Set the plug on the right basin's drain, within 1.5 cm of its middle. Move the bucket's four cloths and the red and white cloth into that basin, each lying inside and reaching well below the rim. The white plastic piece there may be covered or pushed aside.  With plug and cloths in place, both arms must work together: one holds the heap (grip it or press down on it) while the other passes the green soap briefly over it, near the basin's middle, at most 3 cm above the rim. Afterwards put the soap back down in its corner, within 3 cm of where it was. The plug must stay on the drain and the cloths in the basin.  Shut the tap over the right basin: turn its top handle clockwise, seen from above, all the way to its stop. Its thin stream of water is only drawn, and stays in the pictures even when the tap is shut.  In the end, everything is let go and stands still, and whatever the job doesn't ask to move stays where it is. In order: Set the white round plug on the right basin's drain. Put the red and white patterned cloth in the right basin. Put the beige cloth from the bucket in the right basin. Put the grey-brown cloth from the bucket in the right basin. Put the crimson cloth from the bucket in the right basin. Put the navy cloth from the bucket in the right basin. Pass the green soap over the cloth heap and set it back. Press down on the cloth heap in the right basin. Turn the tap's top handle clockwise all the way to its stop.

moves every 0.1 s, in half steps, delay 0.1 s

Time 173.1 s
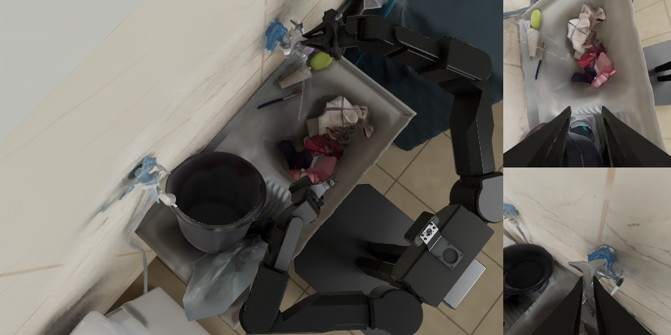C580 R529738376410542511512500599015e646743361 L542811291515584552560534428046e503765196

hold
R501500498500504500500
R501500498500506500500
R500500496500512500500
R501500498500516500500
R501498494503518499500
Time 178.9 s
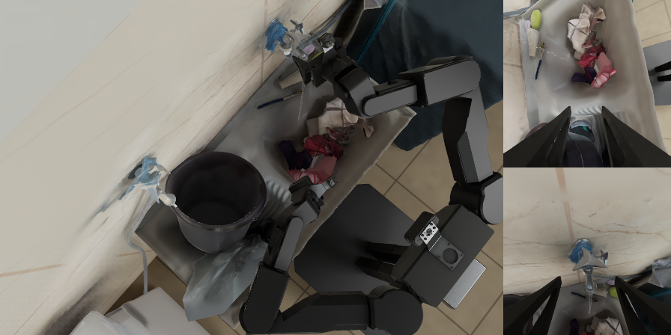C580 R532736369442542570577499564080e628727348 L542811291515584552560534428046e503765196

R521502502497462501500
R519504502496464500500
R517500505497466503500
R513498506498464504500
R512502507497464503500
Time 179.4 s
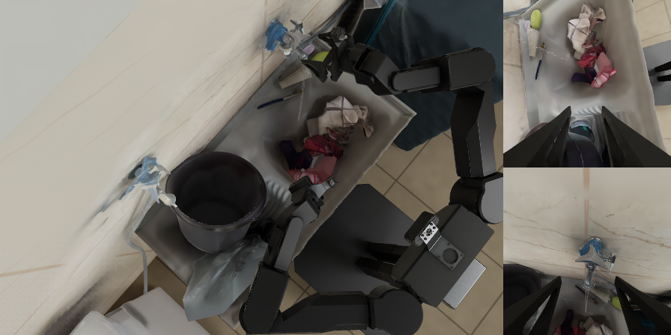C580 R534736368420542542546498589080e644736358 L542811291515584552560534428046e503765196

R513500516497468503500
R513496525497470503500
R512496527495470502500
R511496529495472502500
R498498530495476502500
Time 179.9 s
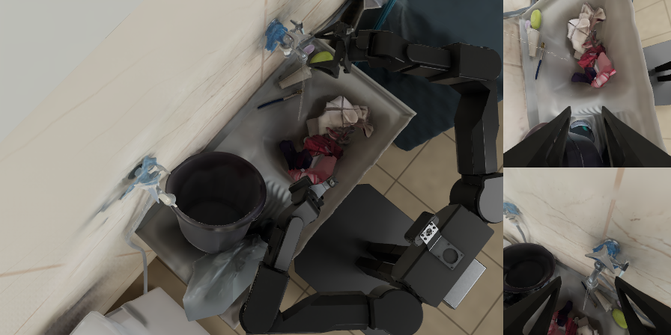C580 R536736368410543512513498599080e651742362 L542811291515584552560534428046e503765196

R490502528495482502500
R490502524495492502500
R485502509
R479500493
R476500490
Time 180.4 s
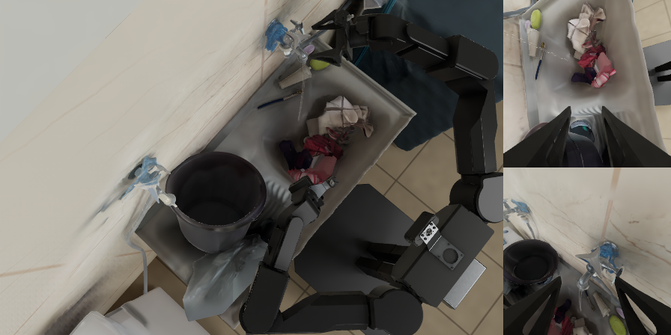C580 R534737373409542505505500600080e650744362 L542811291515584552560534428046e503765196

R480502496
R481504498
R487504499
R491504496
R494502498
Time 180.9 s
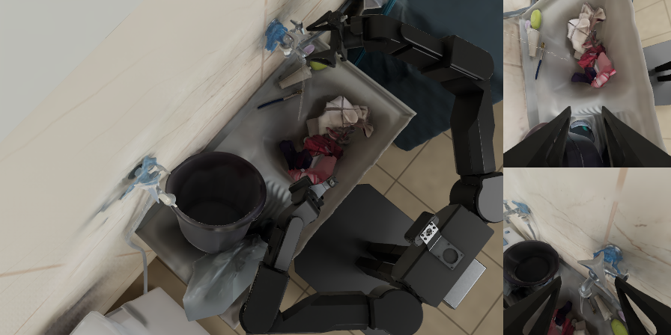C580 R532737373409542504505500600080e648744362 L542811291515584552560534428046e503765196

R494502498
R495500496
hold
hold
hold
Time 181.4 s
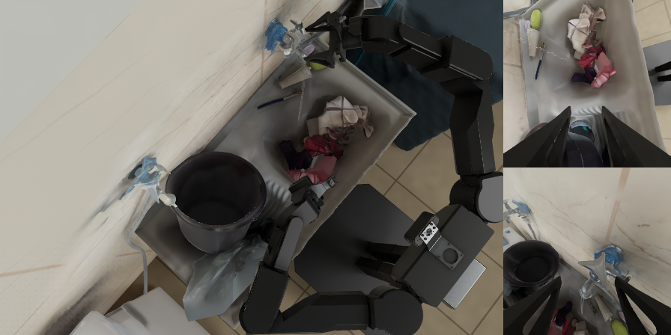C580 R531737373409542504504500600080e647744362 L542811291515584552560534428046e503765196

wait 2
R504500491
R507500483
R509500474
R510500472
R509498475
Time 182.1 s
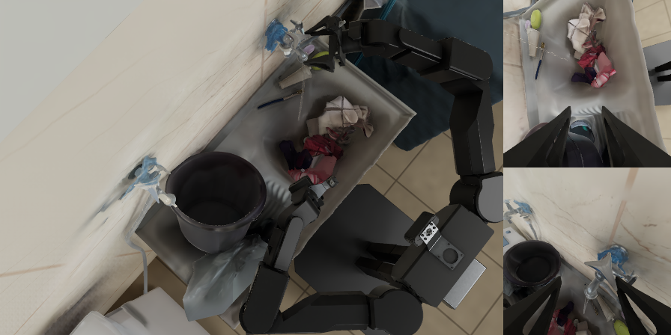C580 R531737370409542504505501600081e647744362 L542811291515584552560534428046e503765196

R506498476
R505496474
R505496469
R505498474
R504498476
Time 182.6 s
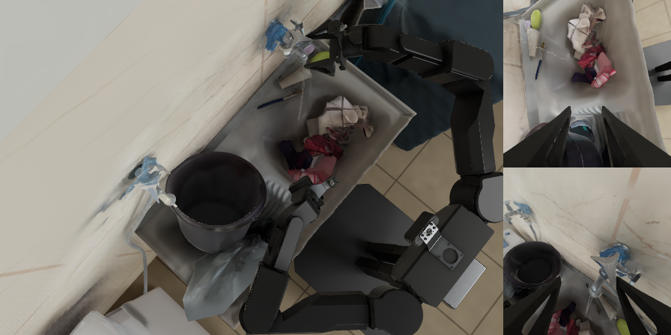C580 R531738368409542505507502600081e648744362 L542811291515584552560534428046e503765196

R501498472
R500498474
R497496471503494499500
R494496469
R492496468
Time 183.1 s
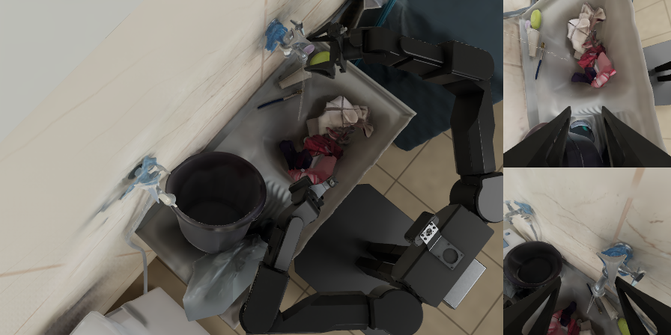C580 R531738366410542506507502600081e648744362 L542811291515584552560534428046e503765196

R494496469503494499500
R494496469503494499500
R494496469504494500500
R494496469504494500500
R495496472503492499500
